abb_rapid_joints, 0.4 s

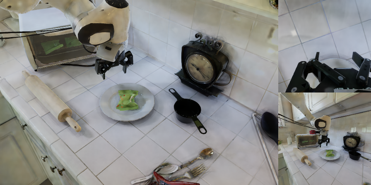R joints 12 31 -19 -103 32 134 92, 678 -10 63, 11 23 -97, 89 -45 0, 87. Camera 124 -555 659, 59 45 -67, 60 -80 0
MoveAbsJ [12.3,30.7,-18.6,-102.6,31.7,134.0,92.4], vmax, fine, tool0;
g_MoveTo 87.2;

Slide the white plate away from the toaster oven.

MoveAbsJ [12.0,31.6,-18.1,-103.0,32.5,135.3,91.2], vmax, fine, tool0;
